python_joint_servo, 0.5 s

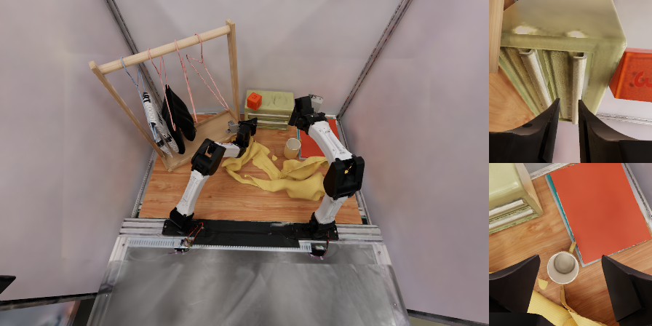R joints 15 101 93 -38 30 27, 465 -262 228, 71 -34 -62, -43 -90 1, 87. L joints -32 142 92 44 -25 -91, 590 -19 118, 99 -12 -10, 10 -3 99, 23. Camera -195 11 954, 51 2 -86, 3 -100 -1
right.servo_j([0.254, 1.771, 1.629, -0.664, 0.522, 0.477])
right.gripper.move(0.087)
left.servo_j([-0.560, 2.476, 1.605, 0.770, -0.438, -1.593])
left.gripper.move(0.023)

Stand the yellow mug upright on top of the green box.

right.servo_j([0.319, 1.799, 1.567, -0.625, 0.702, 0.617])
left.servo_j([-0.599, 2.178, 1.224, 0.841, -0.427, -1.525])
left.gripper.move(0.060)
